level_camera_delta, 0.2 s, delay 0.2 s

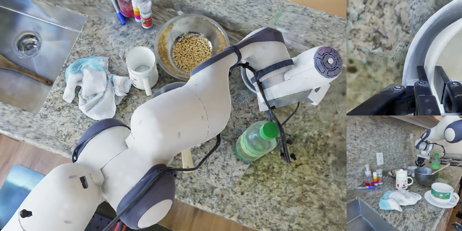R 307 914 362, -4 97 22, -15 -23 96, 13. Camera 1145, 0 96 28, 100 0 0

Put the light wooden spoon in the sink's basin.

R485445483496492501540
